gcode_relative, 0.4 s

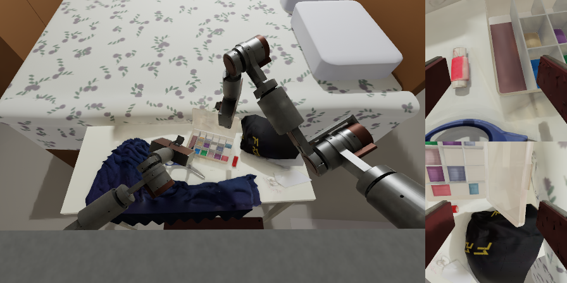R 549 -65 190, 16 -5 -99, 94 -29 17, 66. L 499 127 60, 63 -23 -74, -40 -92 -5, 65. Base. Head 0 60. Camera 66 0 827, 51 0 -86, 0 -100 0

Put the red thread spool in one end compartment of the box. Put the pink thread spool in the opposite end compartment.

T1 G91 G1 X-20.3 Y-5.7 Z-7.5 A0.8 B2.6 C0.1 S65.6
T2 G91 G1 X5.9 Y5.5 Z0.8 A5.6 B3.3 C-11.1 S65.8
